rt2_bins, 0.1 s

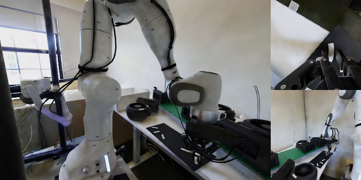R 341 -226 25, 0 0 -100, -59 81 0, 22. Camera -75 -438 381, 48 85 -20, 87 -49 1

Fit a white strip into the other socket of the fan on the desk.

0 128 128 127 128 128 128 191
